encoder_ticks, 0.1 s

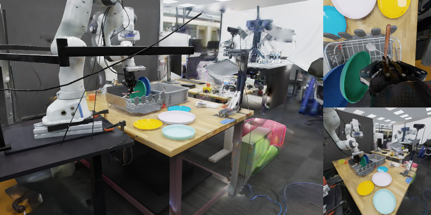R joints 8 21 22 -132 -26 146 -42, 437 250 152, 1 -13 -99, -100 -7 0, 10. Camera -220 -1120 476, 53 80 -28, 83 -56 0
2144,2289,2301,546,1749,3704,1570,10

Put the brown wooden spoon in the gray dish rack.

2184,2356,2287,606,1687,3695,1571,0
